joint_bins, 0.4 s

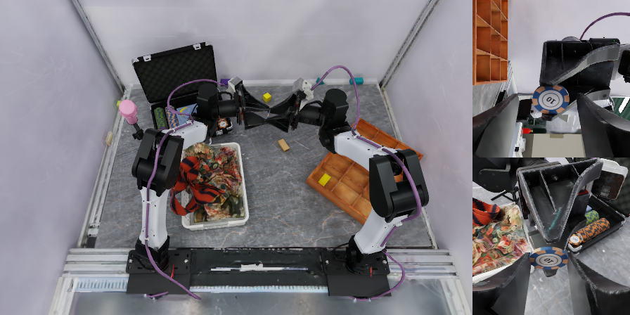R joints 14 102 63 37 -60 -1, 405 -46 239, 26 97 -1, 97 -26 -1, 38. L joints -21 123 81 39 62 -89, 416 -29 230, 13 -99 -1, 2 -1 100, 61. Camera -155 38 960, 49 3 -87, 1 -100 -2

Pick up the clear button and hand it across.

113 130 132 110 130 133 81 142 126 132 108 117 151 184
